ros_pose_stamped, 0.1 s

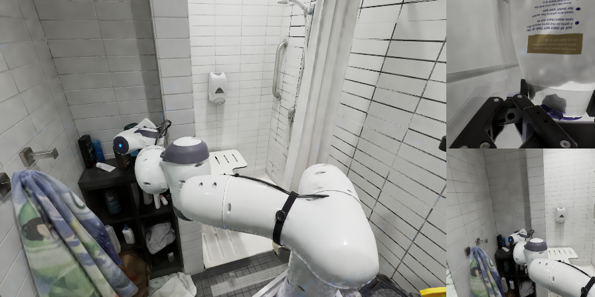R 939 9 205, 74 -63 -22, 65 76 0, 56. Camera -130 345 654, 71 -52 -47, -59 -81 0
pose: {position: {x: 0.9390, y: 0.0094, z: 0.2050}, orientation: {x: 0.270, y: 0.734, z: -0.216, w: 0.585}}
gripper: {position: 0.0556}

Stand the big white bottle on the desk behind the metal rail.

pose: {position: {x: 0.9387, y: 0.0096, z: 0.2137}, orientation: {x: 0.270, y: 0.734, z: -0.216, w: 0.585}}
gripper: {position: 0.0153}
